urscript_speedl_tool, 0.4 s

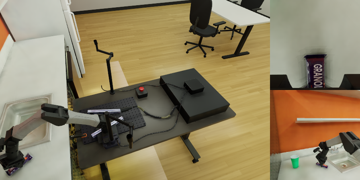R -688 993 387, -29 88 -37, -79 -1 61, 32. Camera 1117, 0 70 72, 100 0 0

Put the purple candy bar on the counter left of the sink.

speedl(in_tool([0.006, 0.002, -0.023, -0.02, 0.01, 0.00]), a=5)
rq_move(0)
